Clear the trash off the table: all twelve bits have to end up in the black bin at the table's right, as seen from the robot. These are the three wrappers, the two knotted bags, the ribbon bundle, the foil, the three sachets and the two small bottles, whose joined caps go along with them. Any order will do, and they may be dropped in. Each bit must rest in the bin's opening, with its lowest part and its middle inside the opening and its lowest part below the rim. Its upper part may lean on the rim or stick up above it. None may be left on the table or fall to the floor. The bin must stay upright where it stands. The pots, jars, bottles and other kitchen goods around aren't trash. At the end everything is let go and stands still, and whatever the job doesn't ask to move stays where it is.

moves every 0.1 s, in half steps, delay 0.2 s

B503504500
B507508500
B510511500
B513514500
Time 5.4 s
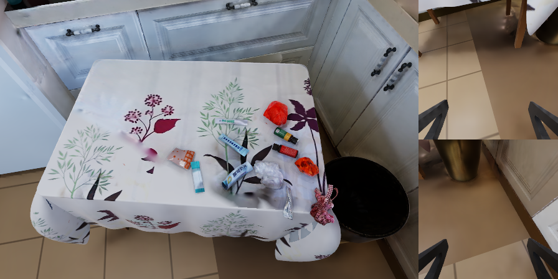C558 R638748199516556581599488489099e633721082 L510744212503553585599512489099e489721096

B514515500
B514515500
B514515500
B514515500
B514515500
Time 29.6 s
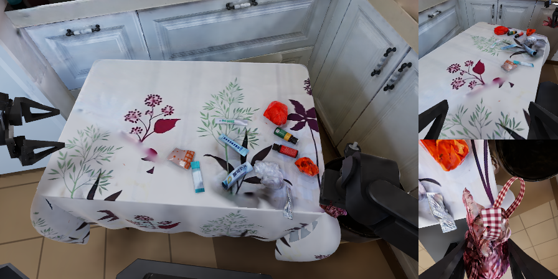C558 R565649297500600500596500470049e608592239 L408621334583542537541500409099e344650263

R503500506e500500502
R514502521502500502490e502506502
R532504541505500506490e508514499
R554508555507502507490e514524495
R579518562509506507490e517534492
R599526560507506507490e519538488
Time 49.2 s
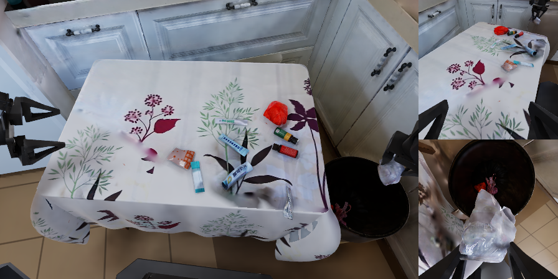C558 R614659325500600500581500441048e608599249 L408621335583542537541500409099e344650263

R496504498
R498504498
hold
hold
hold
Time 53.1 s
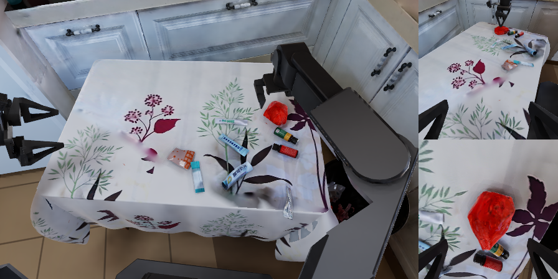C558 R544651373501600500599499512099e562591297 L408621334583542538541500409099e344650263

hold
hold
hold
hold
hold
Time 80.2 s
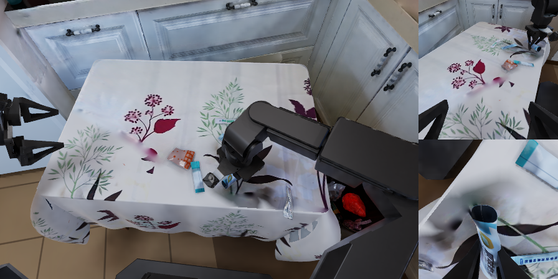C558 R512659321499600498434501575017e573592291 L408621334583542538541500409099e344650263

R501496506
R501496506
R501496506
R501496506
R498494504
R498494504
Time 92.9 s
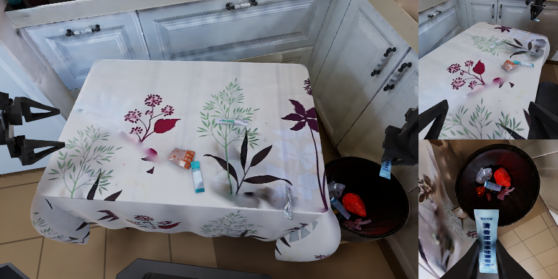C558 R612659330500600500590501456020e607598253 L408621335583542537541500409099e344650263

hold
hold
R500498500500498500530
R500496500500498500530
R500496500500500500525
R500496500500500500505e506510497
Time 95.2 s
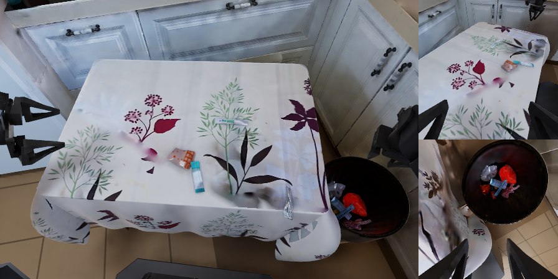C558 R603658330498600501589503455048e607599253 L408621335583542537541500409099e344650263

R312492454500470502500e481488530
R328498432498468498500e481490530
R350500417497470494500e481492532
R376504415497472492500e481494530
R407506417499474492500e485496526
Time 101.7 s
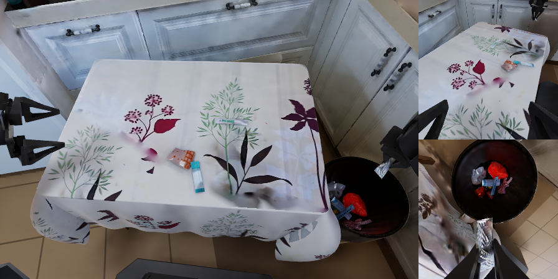C558 R612659328501600499571499429015e606598254 L408621335583542537541500409099e344650263

R504502496
R504502496
R504502496
R504504496
R502502496
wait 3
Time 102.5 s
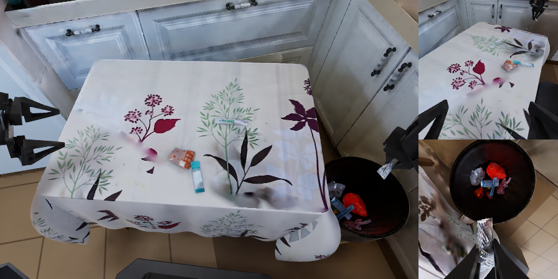C558 R613660327501600499570499428015e606598254 L408621335583542537541500409099e344650263

R500498500500498500537
R500496500500498500537
R500496500500500500529
R500498500500500500508
hold
hold
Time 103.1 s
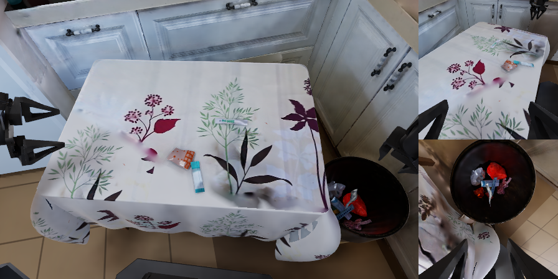C558 R613659327501600500570499429049e606598253 L408621335583542537541500409099e344650263

hold
hold
R485496510500496498500e495496509
R439484537502486496500e481488532
R368472568503472494500e459476565
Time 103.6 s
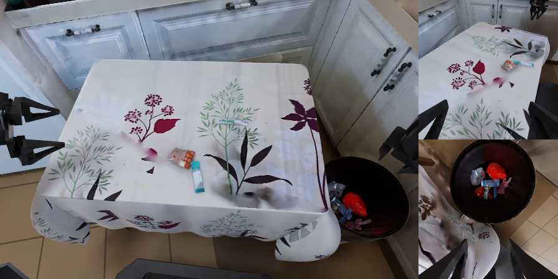C558 R613659327501600500570499429050e605597255 L408621335583542537541500409099e344650263

R287464595503452492500e432466602
R224478588499438494500e409470624
R191494559498432496500e393480630
R174510517496428496500e381492627
R294516494496452498500e424502578
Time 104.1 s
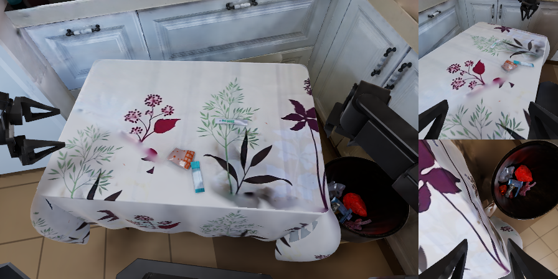C558 R573651344505600504587498450050e593592271 L408621335583542537541500409099e344650263

R299522467494452501500e419510571
R281524440494452505500e405518576
R227532407490432503500e366524592
R261532389490434503500e371526578
R343526404492454505500e413526550
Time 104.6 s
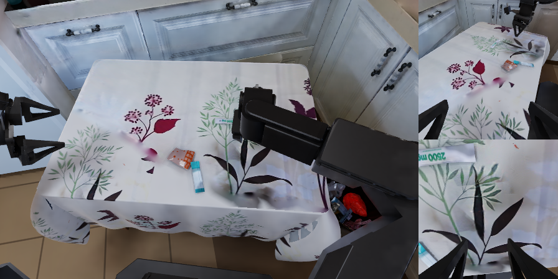C558 R514653340503600505600497491050e570591292 L408621335583542537541500409099e344650263

R417516436494474505500e453520527
R463510468496488502500e479514514
R486506485496494502500
R491508491
R491506493
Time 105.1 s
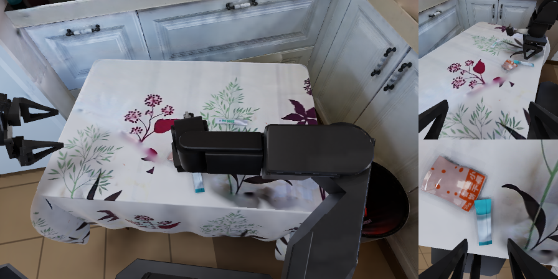C558 R486656325501600501598499518050e552594302 L408621334583542538541500409099e344650263

R491506493
R491506493
R495506494
R497504494
R498500498
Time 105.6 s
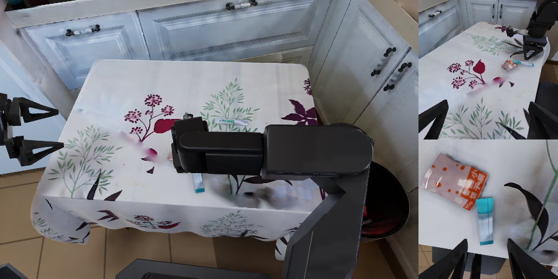C558 R485657324500600500598500518050e552595303 L408621334583542538541500409099e344650263

hold
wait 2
R498518500
R498534500
R498548496
R497548494
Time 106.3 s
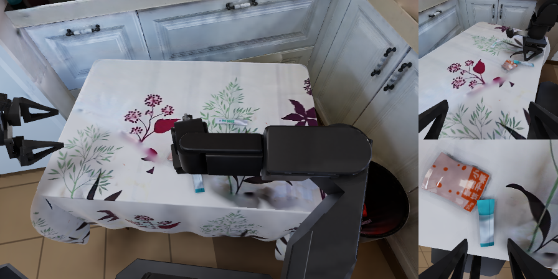C558 R485659324500600501598500519050e552597303 L408621334583542538541500409099e344650263

R500536496e493514509
R502524496e494506505
R504512498
R502510500
R502514498
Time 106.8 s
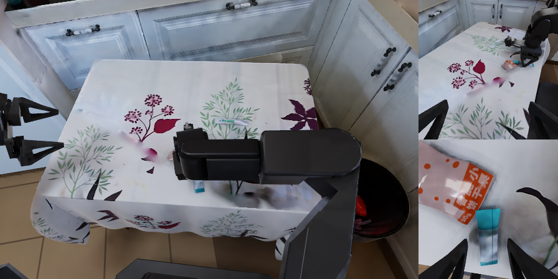C558 R484667324499600500598501519050e552603306 L408621334583542538541500409099e344650263

R502516496
R504512498500500496460
R504508498500500496460
R502506498500500496466
R506504497500500496482
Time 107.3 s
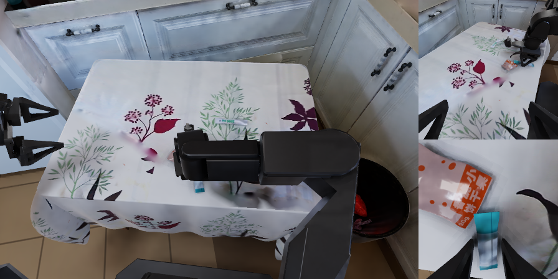C558 R484668324499600500598501519027e552604306 L408621334583542538541500409099e344650263

R504500498500498498485
R504500500500500498486
R506500499500500498486
R506474499
R506446499
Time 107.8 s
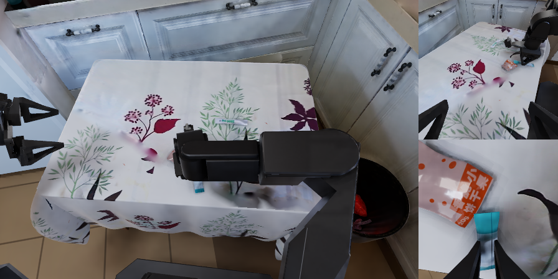C558 R484668324499600500598501519016e551603306 L408621334583542537541500409099e344650263

R505434506
R505438510
R503468508
R503482510
R503492506
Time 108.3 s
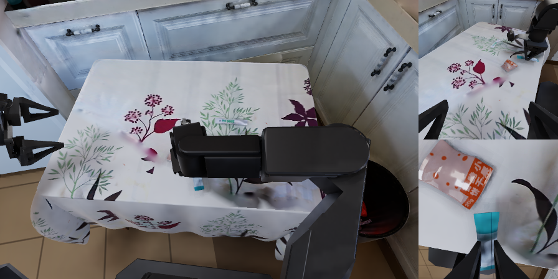C558 R484659322501600500598500522015e551596303 L408621334583542537541500409099e344650263

R503492506
R503492506
R503492506
R503492506
R502494504
R502496504
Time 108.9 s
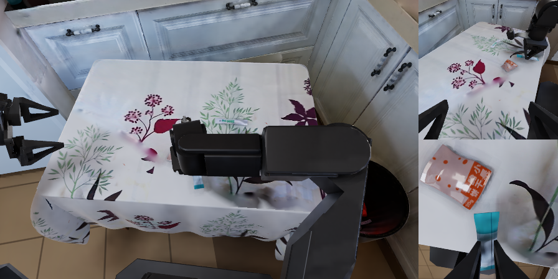C558 R484658323500600500598500521015e551595303 L408621334583542537541500409099e344650263

hold
hold
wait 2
R515498511500504498490e510496495
R554494537502514498490e535490484
R612490573506526497490e569482467
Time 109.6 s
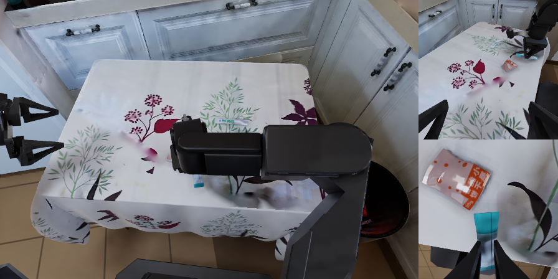C558 R485657323500600500598500520015e553594302 L408621334583542537541500409099e344650263

R677484599508540497490e603480445
R731480601508552495490e621480425
R774482583506556495490e627486409
R805488551504558498490e628496395
R819498510502560500490e623506385
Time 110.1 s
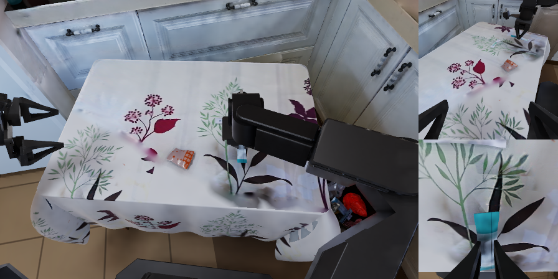C558 R522654342503600503600498494015e573591290 L408621334583542538541500409099e344650263

R808512469498556502490e611518382
R773526436496550502490e591526390
R725536421496542502490e571530404
R663536425494530503490e549526427
R595524450496518502490e526516457
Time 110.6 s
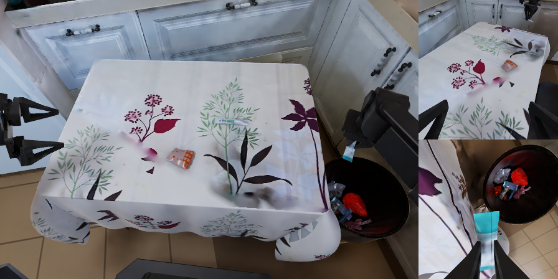C558 R595656337502600502587500451015e600594263 L408621334583542537541500409099e344650263

R536508482e507504487
R504498500
R496498504
R496500504
R496500504
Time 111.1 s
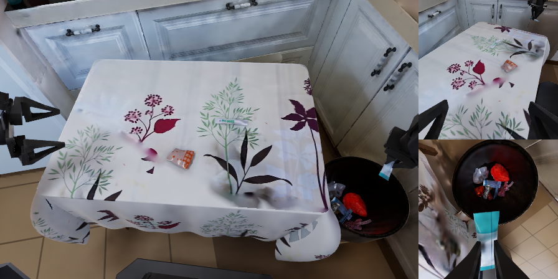C558 R613660328499600500580501441015e607597253 L408621335583542537541500409099e344650263

R496500502
hold
hold
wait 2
R500500500500498500540
R500498500500498500540
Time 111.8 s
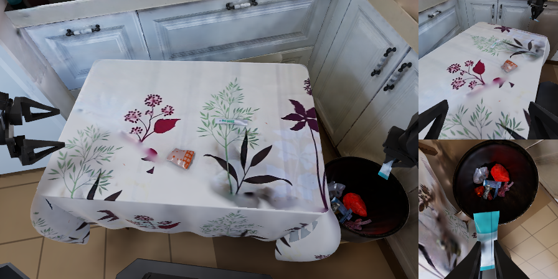C558 R613659328500600500581500441015e606597253 L408621335583542537541500409099e344650263

R500498500500500500540
R500496500500500498537e504510500
R500498500500500500524e506510499
R494502503500500504510
R498508496
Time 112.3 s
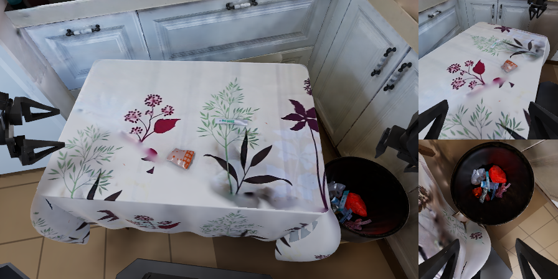C558 R613658329502600500581498442074e606597253 L408621335583542537541500409099e344650263

R500506496
R500506498
R498504498
hold
hold
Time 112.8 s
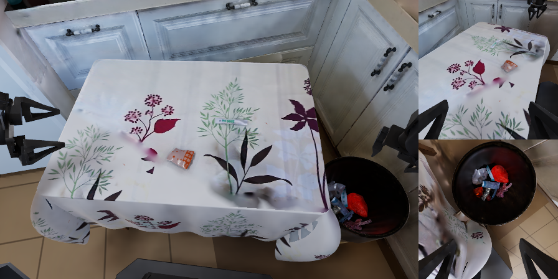C558 R613659329502600499581498442080e606597253 L408621335583542537541500409099e344650263

hold
hold
R491496509502494500500e496498504
R459484534504480498500e485486526
R413470570503460494500e463472554
R356456602505438487500e437458587
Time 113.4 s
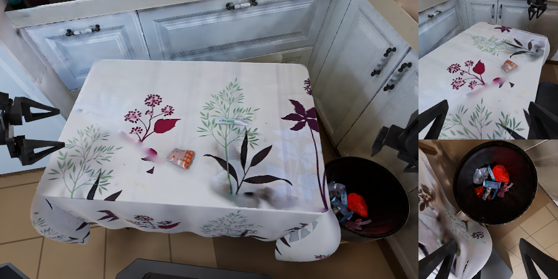C558 R612658329501600500583500444080e605597255 L408621335583542537541500409099e344650263

R303452616506420485500e413450606
R264460606505410487500e395452610
R231478581501404490500e377458610
R204496552499398492500e361464607
R196508514495396492500e351472596
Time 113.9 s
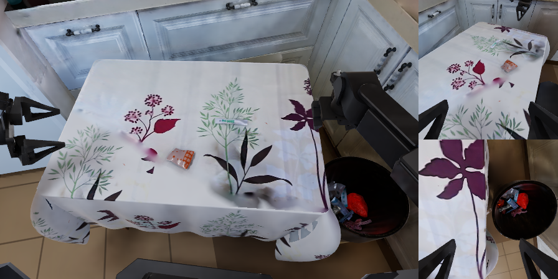C558 R569649353506600508600494503080e587588274 L408621335583542537541500409099e344650263

R204520475491400495500e348484583
R227532445490406497500e352492566
R265538422488416497500e364500549
R310536415488430499500e385504534
R362530426490448501500e414504521
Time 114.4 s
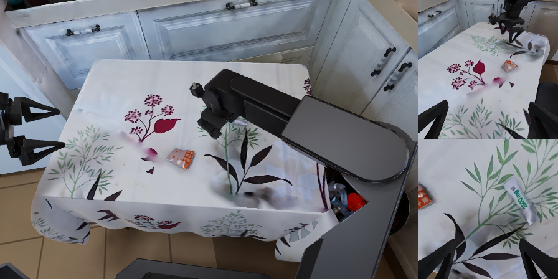C558 R498652351501600506561494579080e553583295 L408621335583542537541500409099e344650263

R420520450494470499500e447502512
R470508479498488498500e478502504
R493504493
R498504496
R498504496
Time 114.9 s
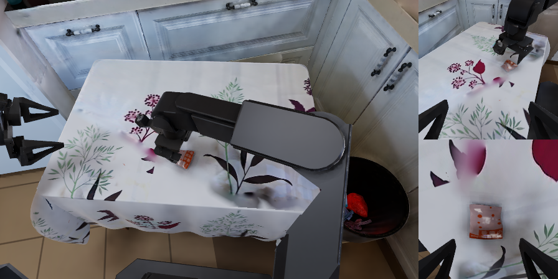C558 R473656339500600500533500594080e536584300 L408621334583542537541500409099e344650263

R498504496
R498504496
R498502496
R498502496
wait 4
R498518500
R498536502
R502548502
R502552500
R504538500
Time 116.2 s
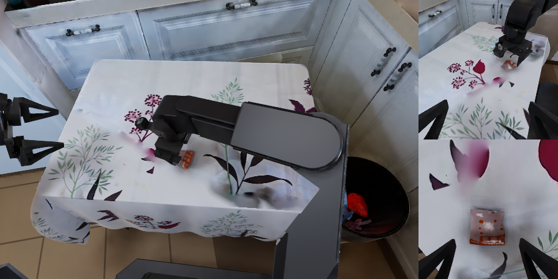C558 R472660339499600500532500595080e536586301 L408621334583542537541500409099e344650263

R504526498
R504514502
R504514502
R504514502
R504514502
